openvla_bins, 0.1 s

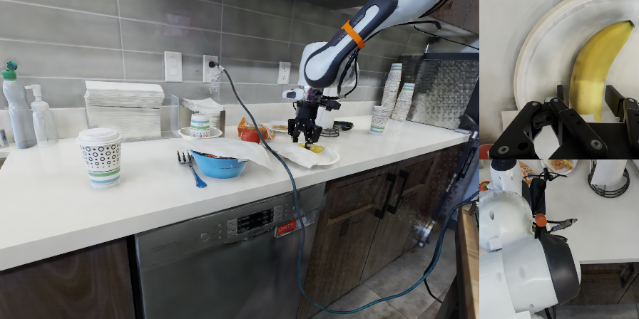R 221 -42 893, -8 93 36, 53 34 -77, 56. Camera 291, 7 -93 -36

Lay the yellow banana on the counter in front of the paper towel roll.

128 128 128 128 128 128 157
